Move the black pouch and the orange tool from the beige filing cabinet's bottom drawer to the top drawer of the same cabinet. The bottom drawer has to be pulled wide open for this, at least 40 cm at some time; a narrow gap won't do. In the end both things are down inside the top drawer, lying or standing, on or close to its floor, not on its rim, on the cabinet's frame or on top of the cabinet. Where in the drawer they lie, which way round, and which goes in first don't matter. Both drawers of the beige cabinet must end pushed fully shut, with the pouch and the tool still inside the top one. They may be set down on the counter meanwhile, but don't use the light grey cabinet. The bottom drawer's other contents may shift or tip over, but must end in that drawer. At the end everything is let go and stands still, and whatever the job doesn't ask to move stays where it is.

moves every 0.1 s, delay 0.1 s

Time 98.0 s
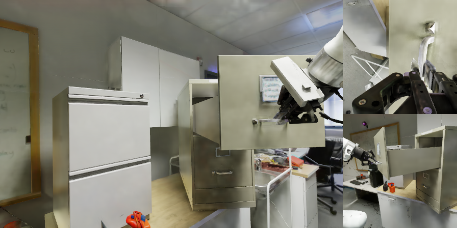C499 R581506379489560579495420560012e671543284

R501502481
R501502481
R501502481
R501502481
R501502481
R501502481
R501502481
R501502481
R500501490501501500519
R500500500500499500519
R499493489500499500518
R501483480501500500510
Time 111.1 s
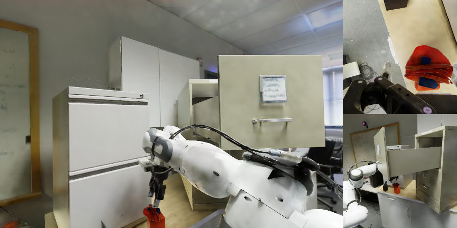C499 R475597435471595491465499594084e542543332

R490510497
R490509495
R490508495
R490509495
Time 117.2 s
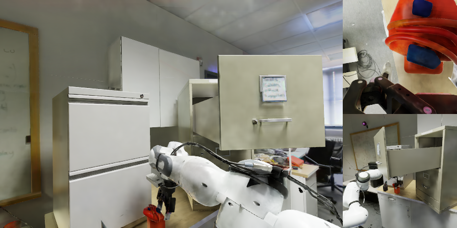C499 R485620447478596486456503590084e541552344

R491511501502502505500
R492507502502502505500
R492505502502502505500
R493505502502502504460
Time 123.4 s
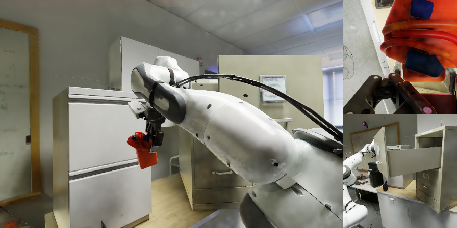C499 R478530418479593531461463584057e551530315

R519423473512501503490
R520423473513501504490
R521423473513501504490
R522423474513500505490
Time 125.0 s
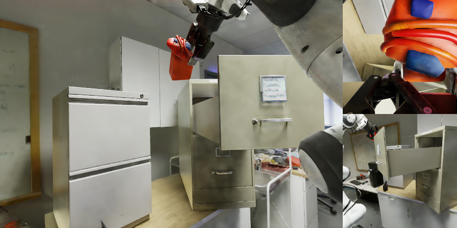C499 R517450397459564565481424563057e577512309

R525472506502492508490
R523478509501492507490
R525483511500491507490
R530485514499490508490
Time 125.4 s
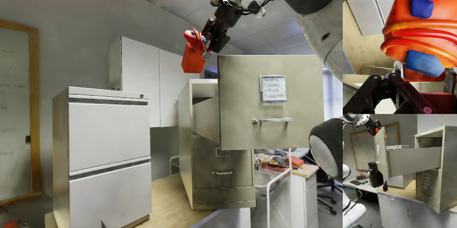C499 R528445401453562563485424564057e584509312

R524487511499491507490
R525492513498490507490
R525496515497490506490
R528499518496489506490
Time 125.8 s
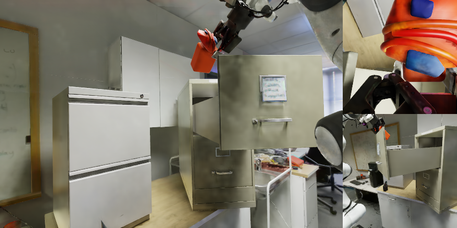C499 R539444407448562559487426566057e590508315

R520498513497490506490
R521502513496490505490
R521506512494489505490
R523510513493489505490
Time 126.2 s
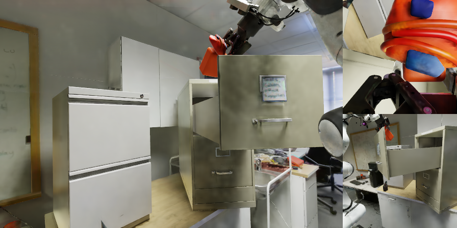C499 R549447413443564552487430571057e595506320

R516506509495490504490
R514511508493490503490
R511518506492490502490
R512525507490490500490
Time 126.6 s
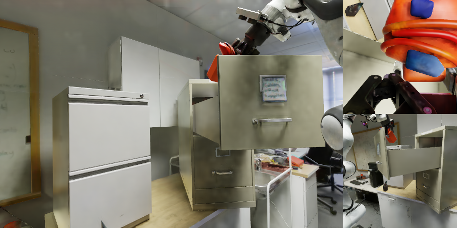C499 R557453418439567542485438577057e601506324

R508519506493492500490
R506523505491492499490
R504528503490492497490
R504534501488492496490
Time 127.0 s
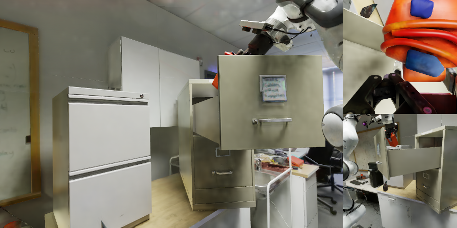C499 R564464421439574530480449584057e606506329

R503537498486492495490
R501538495485492494490
R497528494488494495490
R493526490488495494490
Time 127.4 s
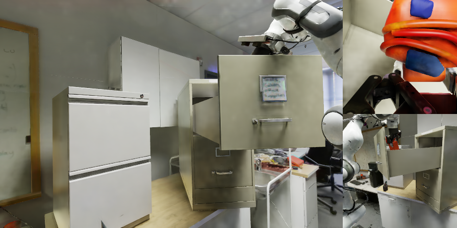C499 R568475421444581517473463589057e608507333

R491527485487495492490
R490529479486495489490
R489530476485496488490
R488528475486496488490
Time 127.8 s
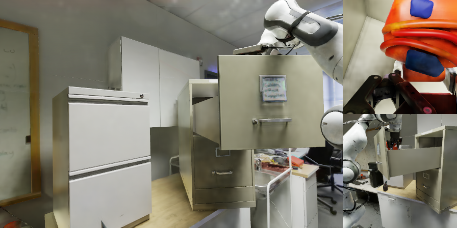C499 R569488418455589501467482593057e609507337

R489527475487496488490
R489526477489496489490
R489525479491496491490
R488522483493496493490
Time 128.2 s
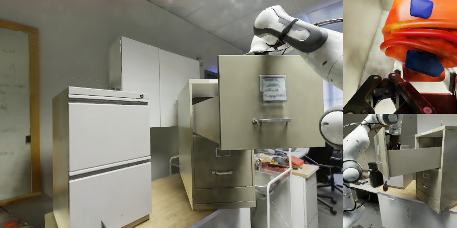C499 R569496413465593491465496594057e608508338

R489520485495496494490
R489518486496496494490
R490516486498496495490
R491513487499495495490
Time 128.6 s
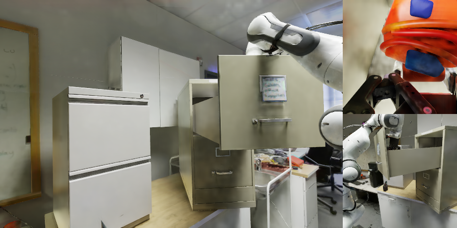C499 R568501411470594484465504594057e607507336

R493511489500495497490
R494511491501495498490
R495511492501496498490
R495511493501496499490
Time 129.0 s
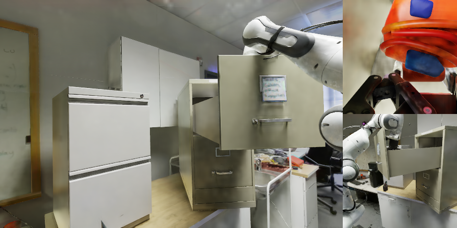C499 R568505410473595482465508593057e605507334

R493507494502496500490
R492504495502496501490
R491501497503496502490
R490500497503496502490
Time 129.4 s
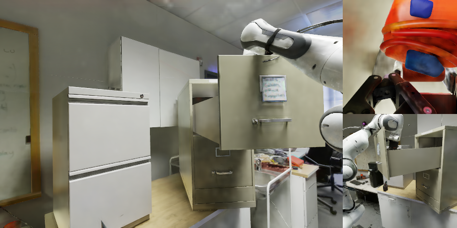C499 R568507409475595481465509593057e604507332

R490499498503496502490
R489499498503496502490
R490499497502497502490
R493499498501498502490
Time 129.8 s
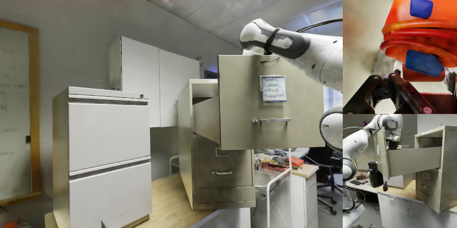C499 R567507408474595482462507592057e603506331

R497500499
hold
hold
hold
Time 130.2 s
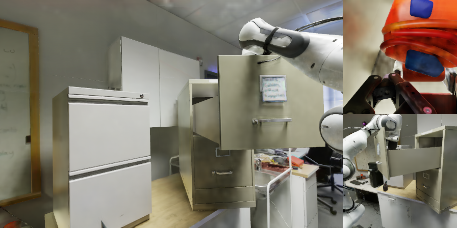C499 R566507408474595482462506592057e602506329

hold
hold
hold
R499499500500500500527
R499499500500500500527
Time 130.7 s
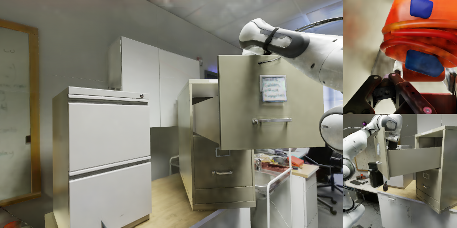C499 R566507408474595482462507592057e602506329

R499499500500500500527
R500500500500500499520
R501502500499500499512
R501503500
